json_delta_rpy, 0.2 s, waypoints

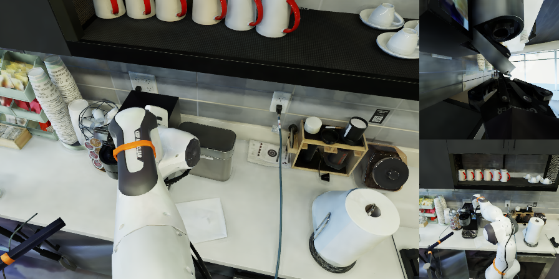R 574 430 423, 35 88 -33, -93 38 3, 0. Camera 94 3 1029, 63 16 -76, 25 -97 1

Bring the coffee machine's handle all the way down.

{"arm": {"position": {"x": -41.2, "y": -0.3, "z": -45.0}, "rotation": {"roll": -1.8, "pitch": -1.1, "yaw": -0.6}}}
